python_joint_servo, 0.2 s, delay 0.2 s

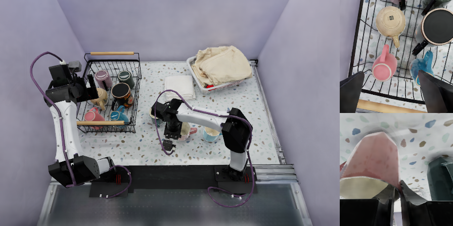R joints 60 107 86 -69 2 -109, 214 -14 94, 2 -2 -100, 20 98 -1, 10. L joints 17 71 81 -57 3 3, 296 388 269, 67 15 -72, 22 -98 0, 85. Camera -183 2 957, 49 1 -87, -1 -100 -1
right.servo_j([1.041, 1.864, 1.497, -1.201, 0.037, -1.898])
right.gripper.move(0.010)
left.servo_j([0.299, 1.236, 1.414, -0.987, 0.056, 0.059])
left.gripper.move(0.085)

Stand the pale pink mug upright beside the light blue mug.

right.servo_j([1.041, 1.867, 1.508, -1.218, 0.041, -1.898])
right.gripper.move(0.000)
left.gripper.move(0.086)
